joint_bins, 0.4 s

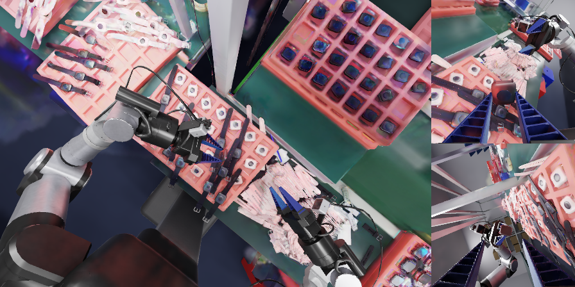R joints -9 -33 -6 -91 -115 77 -69, 359 -129 220, 33 93 -14, -30 -4 -95, 62. L joints -7 38 -1 -117 94 67 116, 333 72 216, 25 -89 -37, -76 -42 49, 36. Camera 369 115 801, -3 -2 -100, 63 -78 -1

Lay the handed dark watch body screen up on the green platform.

105 144 151 164 114 143 153 150 110 101 106 145 115 113 142 58
